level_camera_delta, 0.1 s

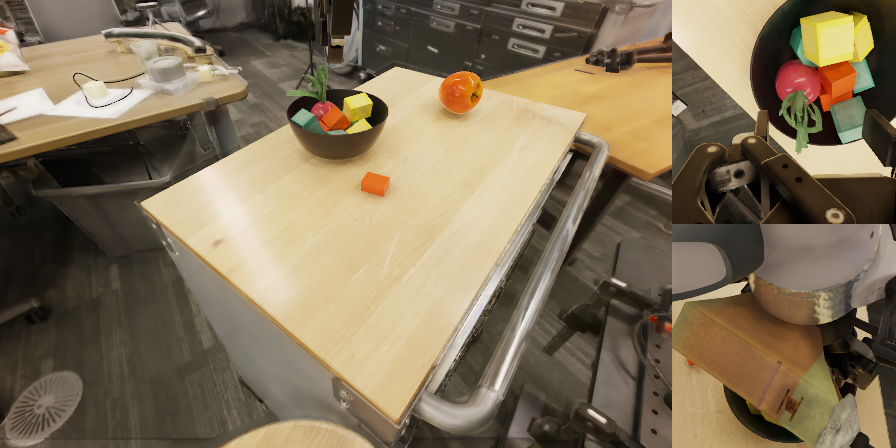R -12 164 552, -9 100 4, 19 5 -98, 70. Camera 313, -2 70 71, 100 2 0

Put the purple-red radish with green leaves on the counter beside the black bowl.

R493508503500499498499
